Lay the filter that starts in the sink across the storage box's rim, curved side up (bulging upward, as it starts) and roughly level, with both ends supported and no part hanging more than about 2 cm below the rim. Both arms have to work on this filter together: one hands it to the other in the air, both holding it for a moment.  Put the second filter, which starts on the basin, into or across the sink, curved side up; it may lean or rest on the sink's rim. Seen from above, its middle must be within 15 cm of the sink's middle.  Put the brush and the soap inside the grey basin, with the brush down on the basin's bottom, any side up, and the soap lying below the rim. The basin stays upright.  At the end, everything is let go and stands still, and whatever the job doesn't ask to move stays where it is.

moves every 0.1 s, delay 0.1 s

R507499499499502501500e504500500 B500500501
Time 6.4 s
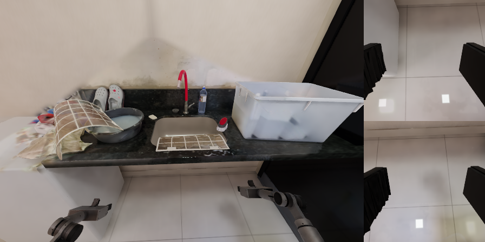C530 R606691368501579562600498501072e609631249 L387703346498580560600501502072e389630230 E500531

R526495495499506502500e514499499 L500502498
R551489490498511505500e528496497 L500502498
R572481485496515507500e542492497 L500501498
R583467482496518508500e553487497 L499501498
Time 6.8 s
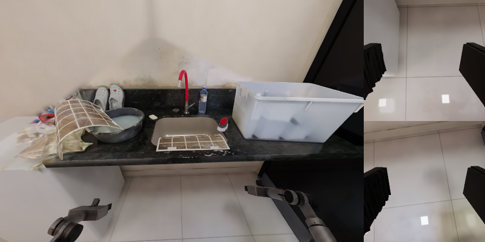C530 R620688365502581559599505489072e618629249 L387702346498580560600501502072e389630230 E500531

R586451479497518508500e561479495 L499502498
R581436477497517508500e567471495
R568423476497514508500e568461496
R550413475497510507500e567452498
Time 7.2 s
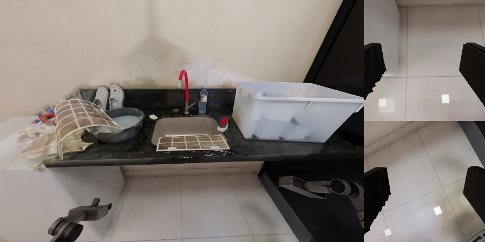C530 R656661354504586551590519461072e647616248 L387702346498580560600501502072e389630230 E500531

R531409473496507505500e562444500
R513412471494503502500e555439504
R498419468491499499500e546436508
R488429465489497497500e536437512
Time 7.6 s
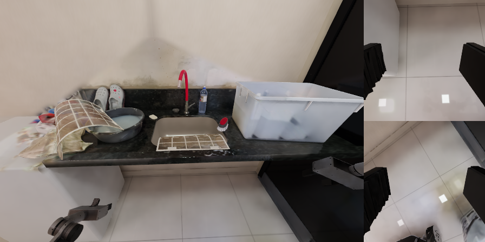C530 R662629343501590543587520454072e668596249 L387702346498580560600501502072e389630230 E500531

R483440464489496495500e527441513
R483453466489495494500e518448513
R486465470490495493500e512457513
R490476477493497494500e506469510
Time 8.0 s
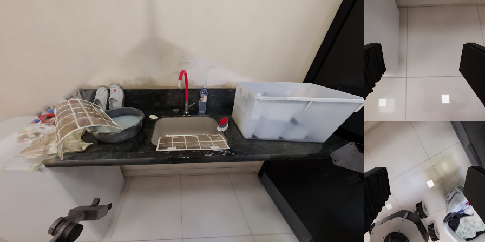C530 R655605327505596526590507458072e679572255 L387702346498580560600501502072e389630230 E500531

R495486488496498496500e503483506
R499495496e501494502
hold
hold
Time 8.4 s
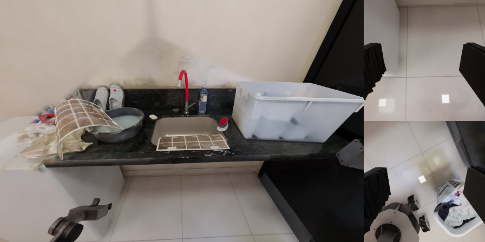C530 R653600322509597521592500460072e681564258 L387702346498580560600501502072e389630231 E500531

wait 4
L509499502500500498500e502501503
L533495508498499492500e506502510
L566488513496499484500e512504520
L598476517495501478500e518505529
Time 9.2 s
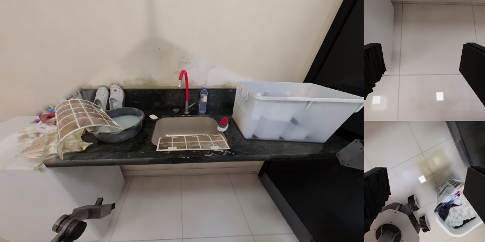C530 R653600322509597521592500460072e681565258 L397702348504582557600492504072e391631234 E500531

L623463512492503474500e523504536
L639448502488506472500e528502542
L646435485485511473500e532498546
L643423466484516477500e534494548
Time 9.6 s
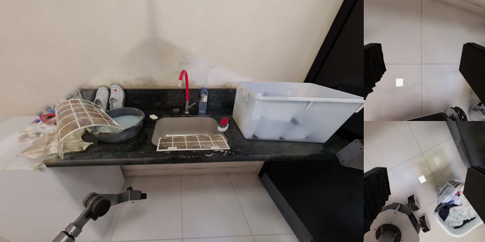C530 R653600321509597521592500460072e681565258 L458681348545581539587451502072e402631252 E500531

L629418446484520482500e535489547
L607419430485523489500e535485545
L580426421487525495500e534482542
L554437421491525501500e531480537
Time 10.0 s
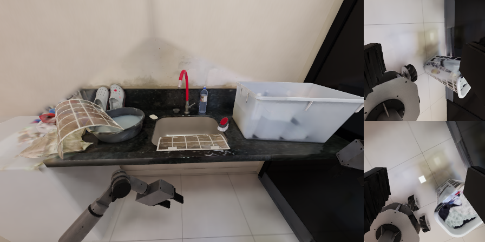C530 R653600321509597521592500460072e681565258 L504648319566575501575435490072e416626270 E500531

L531451429494522505500e528480531
L515465442497519506500e523482524
L504477459499514506500e516486517
L500488477500508504500e509491510
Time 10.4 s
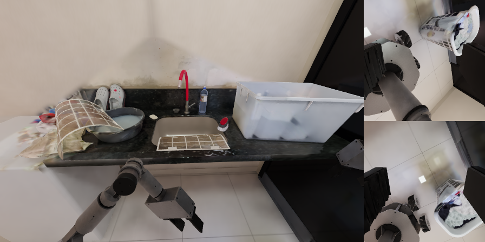C530 R653600321509597521592500460072e681565258 L512633296557579479575439475072e425619280 E500531

L501495492501503501500e504497504
hold
hold
hold
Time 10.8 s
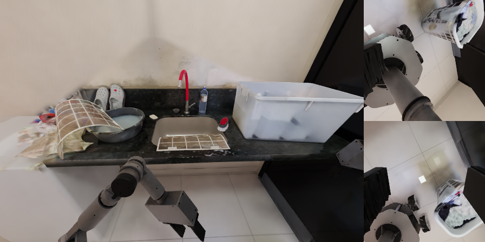C530 R653600321509597521592500460072e680565258 L513631292554581477575441471072e426618282 E500531

hold
B504503505
B507507510
B511510514
B514512515
B514513516
B515513517
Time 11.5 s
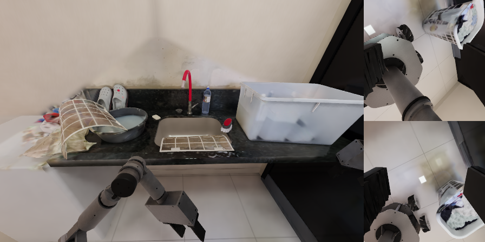C530 R649601323509597521592500461072e676566259 L508632293555581477575441471072e423619282 E500531

B514513517
B514513517
B514513517
B514513517
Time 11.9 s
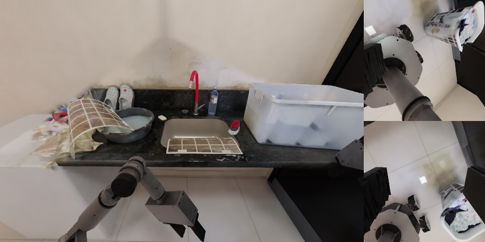C530 R650601322509597521592500461072e678565258 L509632291555581477576441471072e424618281 E500531

B515512517
B515512516
B515512517
B514513517
